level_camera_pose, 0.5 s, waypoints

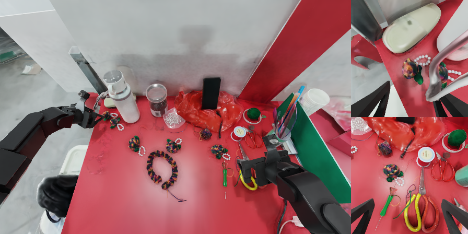R 252 518 137, -15 79 59, 97 0 25, 99. L -361 597 357, 31 78 54, 87 0 -49, 59. Base. Camera 662, -1 87 50, 100 1 0
R563629284485579559597500525099 L410649339531578554587500451059 B500500500

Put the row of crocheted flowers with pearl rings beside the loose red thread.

R563629284485579559597500525100 L410649339531579554587500450061
